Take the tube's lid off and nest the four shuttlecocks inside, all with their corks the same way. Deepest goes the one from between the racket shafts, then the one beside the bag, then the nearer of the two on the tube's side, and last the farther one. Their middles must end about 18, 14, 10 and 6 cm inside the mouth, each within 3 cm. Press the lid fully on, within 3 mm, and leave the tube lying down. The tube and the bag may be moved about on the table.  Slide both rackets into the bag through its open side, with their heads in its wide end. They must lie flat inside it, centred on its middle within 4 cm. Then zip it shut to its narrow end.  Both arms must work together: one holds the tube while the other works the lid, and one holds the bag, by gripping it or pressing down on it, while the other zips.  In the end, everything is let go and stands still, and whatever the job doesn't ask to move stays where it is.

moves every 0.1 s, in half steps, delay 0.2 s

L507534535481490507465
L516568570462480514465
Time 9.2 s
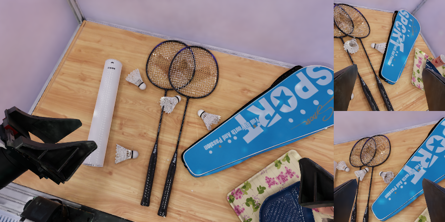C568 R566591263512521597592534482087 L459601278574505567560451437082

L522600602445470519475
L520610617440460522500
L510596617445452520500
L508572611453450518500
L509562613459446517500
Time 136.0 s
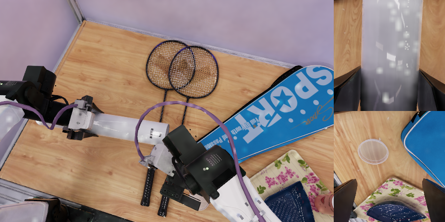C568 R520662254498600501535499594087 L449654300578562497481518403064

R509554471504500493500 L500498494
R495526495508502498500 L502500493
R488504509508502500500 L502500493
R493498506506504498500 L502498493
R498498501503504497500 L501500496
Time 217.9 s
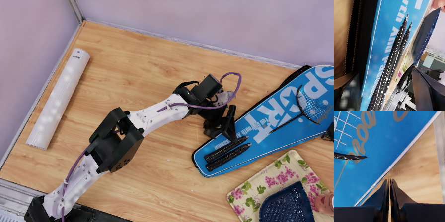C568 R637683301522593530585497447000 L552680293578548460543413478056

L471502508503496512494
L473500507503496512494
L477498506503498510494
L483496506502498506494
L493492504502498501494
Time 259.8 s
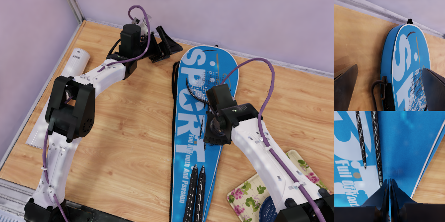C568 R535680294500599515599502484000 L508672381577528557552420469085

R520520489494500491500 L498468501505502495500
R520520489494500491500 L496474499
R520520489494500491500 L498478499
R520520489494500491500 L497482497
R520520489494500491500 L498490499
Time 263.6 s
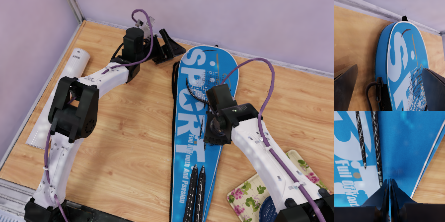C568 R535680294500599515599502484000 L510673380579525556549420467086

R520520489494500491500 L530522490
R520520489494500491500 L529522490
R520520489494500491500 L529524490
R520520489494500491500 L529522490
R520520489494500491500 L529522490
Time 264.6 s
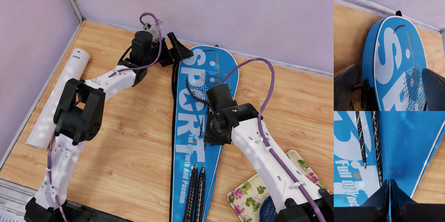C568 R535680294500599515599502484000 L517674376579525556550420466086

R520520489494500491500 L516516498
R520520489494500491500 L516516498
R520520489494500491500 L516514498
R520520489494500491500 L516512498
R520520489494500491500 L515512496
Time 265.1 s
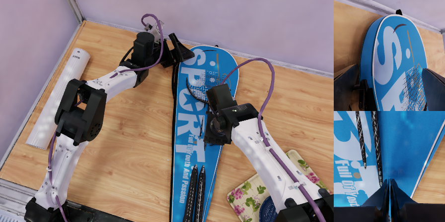C568 R535680294501599515599502484000 L517675376578525557550420466086

R520520489494500491500 L514504496
R520520489494500491500 L511496495
R520520489494500491500 L511496495
R520520489494500491500 L511496495
R520520489494500491500 L509496496
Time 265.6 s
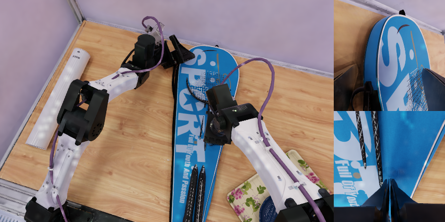C568 R535680294501599515599502484000 L518676377578525557550420466086

R518520489494500491500 L507496494
R518520489494500491500 L505496495
R518520489492500494500 L505496495
R518520489492500494500 L505496495
R518520489494500493500 L505496495
R518520489494500493500 L503496495
R518520489492500494500 L503496495
R518520489494500493500 L503498495
R517520487492500494500 L503496495
R518520489494500493500 L503498495
R518520489494500493500 L503498495
R518520489492500494500 L503494495
R517520487492500494500 L505492495
R518520489494500493500 L505490495
R517520487494500493500 L507486494498504501500
R518520489492500494500 L507484494
R518520489492500494500 L509482494
R518520489494500493500 L508480492
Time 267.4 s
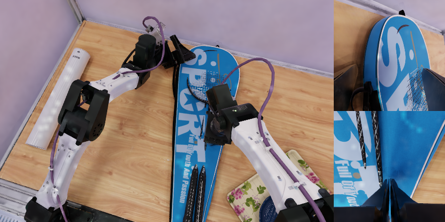C568 R535680294501599515599501484000 L518676377578525557550420466086

R518520489494500493500 L510478489
R518520489494500493500 L508478483499506498500
R517520487492500494500 L508480477499508498500
R518520489492500494500 L509480471499508498500
R518520489494500493500 L510480466499510498500
R517520487492500494500 L508480461498512501500
R516520490492500494500 L512482458498512501500
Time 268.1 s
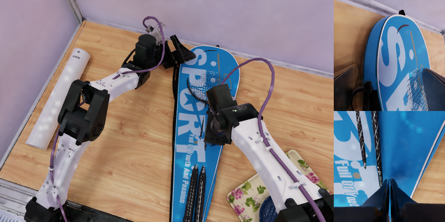C568 R535680294502599515599501484000 L518676376578524557550421465086

R516520490494500493500 L511482456498514501500
R516520490494500493500 L511482454498514499500
R516520490494500493500 L513482453496514499500
R514520490494500493500 L514482451496514499500
R514520490495500495500 L510482452498514499500
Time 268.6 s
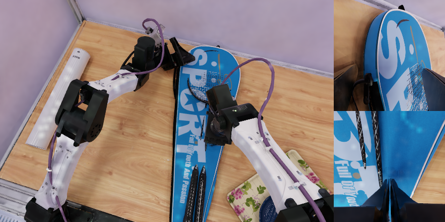C568 R536680293503599514599500484000 L519676372580525554549421464086

R512520491493500496500 L502488452498514499500
R510522491493498498500 L489488459498512501500
R510520491493498498500 L489488457498512501500
R510520491493498498500 L489488457498512501500
R510520491493500498500 L488488455500514500500
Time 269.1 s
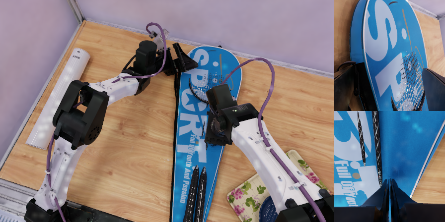C568 R536680293503599514599499484000 L520676365584525548546420462086

R510520491493500498500 L488488455500514500500
R510522491493500498500 L488490455501514502500
R510522491493498498500 L488490455501514502500
R510522491493498498500 L489490459502514501500
R510522491493498498500 L488490464502512501500
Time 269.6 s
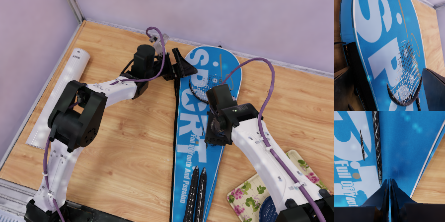C568 R536679293503599514599499483000 L520676358587525544543419460086

R510522491493500498500 L489490466502512501500
R510522491493500498500 L489490468502512501500
R510522491493500498500 L489490468502510501500
R508520492493498498500 L490490470502510501500
R510522491493498498500 L491490473501508502500
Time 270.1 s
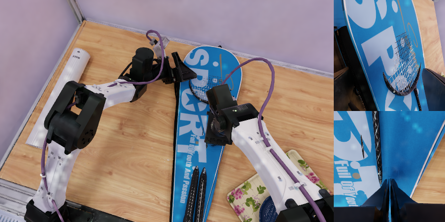C568 R536679293503599514599499483000 L520676355588524540541419458086

R510520491493498498500 L491490480501508502500
R510522491493500498500 L492490484501506502500
R510522491493500498500 L492490486501506502500
R508522492493498498500 L492490486501506502500
R508522492493498498500 L491490488
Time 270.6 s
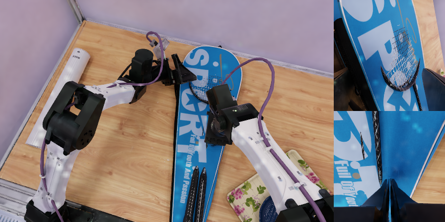C568 R536679293503599514599499483000 L519676353589524539541419458086

R508522492493498498500 L491490490
R508522492493500498500 L493490496
R508522492493500498500 L494490502
R508522492493500498500 L494490508
R508522492493498498500 L494490510
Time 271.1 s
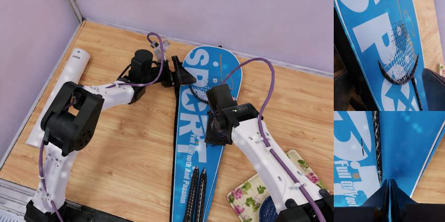C568 R536679293503599514599499483000 L519676350590525535540419457086

R508522492493498498500 L495490512504496499500
R508522492493498498500 L495490512506496498500
R508522492493500498500 L495490512506496498500
R508522492493500498500 L495490512506496498500
R508522492493498498500 L495490514506496498500
R508522492493498498500 L495490514506496498500
R508522492493498498500 L497492503504498499500
R508522492493500498500 L497492495504502499500
R508522492493500498500 L498492484504504499500
R508522492493500498500 L497494480504506499500
R508522492493498498500 L499494473503510497500
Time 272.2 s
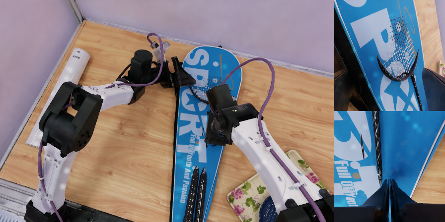C568 R536679293504599514599499483000 L519676349590526534540419457086

R508522492493498498500 L501494471503512497500
R508522492493498498500 L503494462503512497500
R508522492493500498500 L502494454503510497500
R508522492493500498500 L503494448503510497500
R508522492493498498500 L506494445503510497500
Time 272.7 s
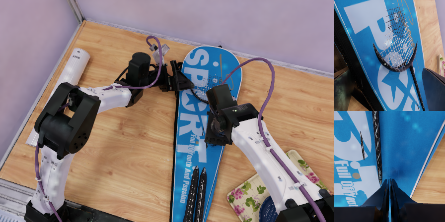C568 R536679293504599514599499483000 L517676344591526531539419455086

R508522492493498498500 L509494446503510497500
R508522492493498498500 L508494444503510495500
R508522492493500498500 L508494444503510495500
R508522492493500498500 L508494442503510495500
R508522492493498498500 L508494442501510496500
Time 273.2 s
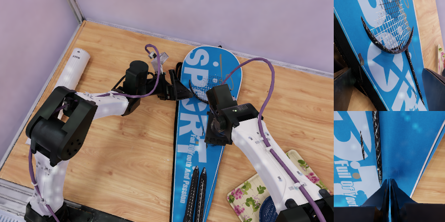C568 R536679293504599514599499483000 L516676335592526529538420454086

R510522491493498498500 L510494442501510496500
R508522492493498498500 L510494442501508496500
R508522492493498498500 L510494442501508496500
R508522492493500498500 L509494440503506495500
R508522492493500498500 L510494442501504496500
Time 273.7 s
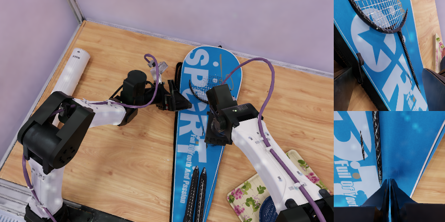C568 R536679293504599514599499483000 L515676323593526526536420453086

R510522491493500498500 L510494442
R508522492493498498500 L510494444
R508522492493498498500 L511492446501504496500
R508522492493498498500 L511492446
R508522492493500498500 L511492446500502494500
